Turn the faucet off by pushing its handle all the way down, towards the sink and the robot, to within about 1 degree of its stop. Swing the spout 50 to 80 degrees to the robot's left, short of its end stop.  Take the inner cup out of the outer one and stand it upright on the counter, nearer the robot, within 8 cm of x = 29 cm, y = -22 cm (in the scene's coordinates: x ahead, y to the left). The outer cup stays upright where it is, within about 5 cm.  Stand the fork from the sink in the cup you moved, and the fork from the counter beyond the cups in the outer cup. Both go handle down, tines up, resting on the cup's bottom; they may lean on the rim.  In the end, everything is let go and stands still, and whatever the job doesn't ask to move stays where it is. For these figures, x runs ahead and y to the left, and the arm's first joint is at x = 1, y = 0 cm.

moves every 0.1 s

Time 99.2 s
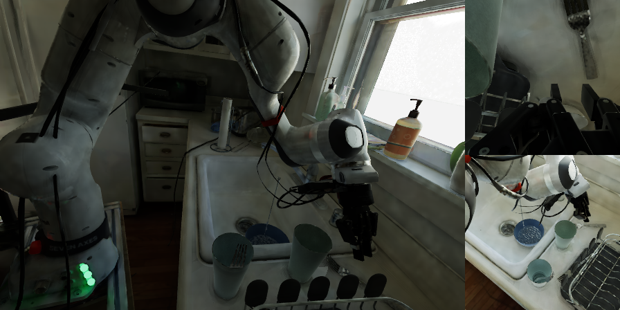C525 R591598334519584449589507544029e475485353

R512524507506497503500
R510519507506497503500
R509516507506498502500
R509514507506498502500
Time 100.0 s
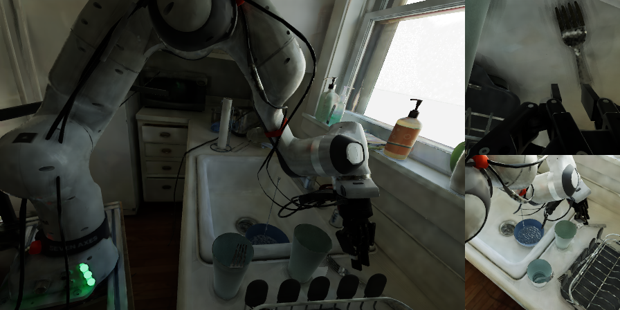C525 R593606334518586452588507547029e480489353

R506508506505499502500
R506506506505499502500
R505504506505499501500
R505503506504499501500
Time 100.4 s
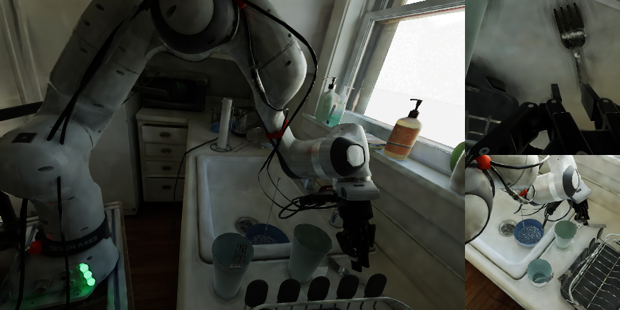C525 R594607334518586453588507547029e480489353

R505503506504499501500
R504503505503499501500
R503502503
R502502501
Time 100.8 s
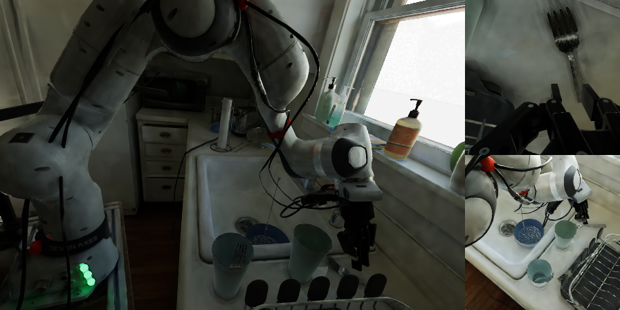C525 R594607335518588456588506548029e481490352

hold
hold
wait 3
R499508501500501500500
R499515501
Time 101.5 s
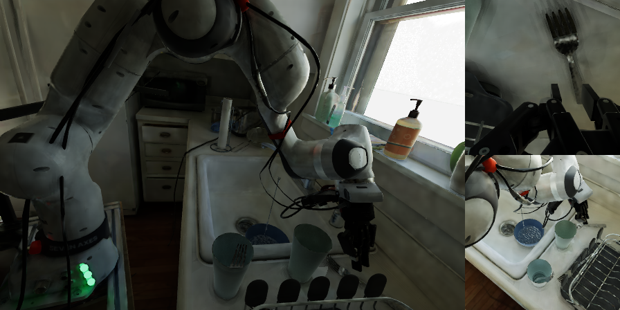C525 R595609336518588456588506548029e482491352

R500520502500502500500
R500522502
R501519502500504499500
R502515502500504499500
